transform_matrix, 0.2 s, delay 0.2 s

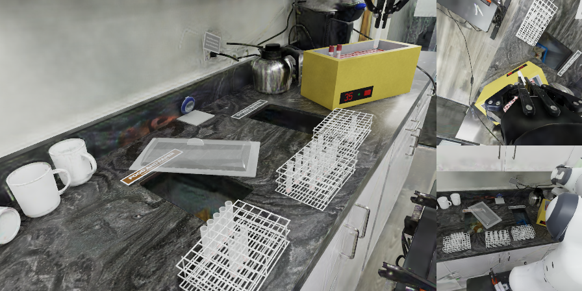R 460 -263 270, 4 0 -100, 80 60 3, 12. Camera 105 671 414, 66 -57 -49, -68 -73 -7
matrix: -0.602 0.797 0.036 0.460 0.798 0.603 0.004 -0.263 -0.018 0.031 -0.999 0.270; gripper: 0.012

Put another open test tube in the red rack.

matrix: -0.871 0.492 -0.002 0.517 0.492 0.871 0.000 -0.405 0.001 -0.001 -1.000 0.280; gripper: 0.000
